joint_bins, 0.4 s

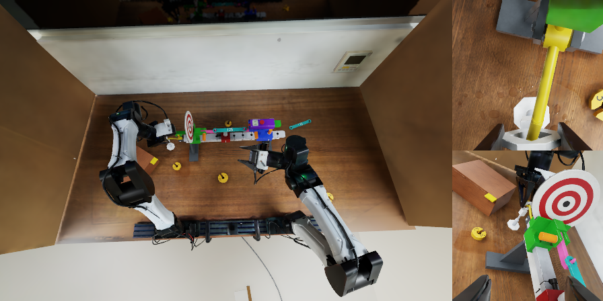R joints 15 60 44 -7 -54 -46, 253 -37 292, 31 93 -22, 86 -17 47, 44. L joints 16 113 98 -72 24 92, 390 294 147, 14 -37 -92, -97 -25 -4, 32. Camera 40 22 909, 35 0 -94, -3 -100 -1

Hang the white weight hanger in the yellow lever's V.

128 128 128 128 128 128 125 134 134 127 128 140 136 53
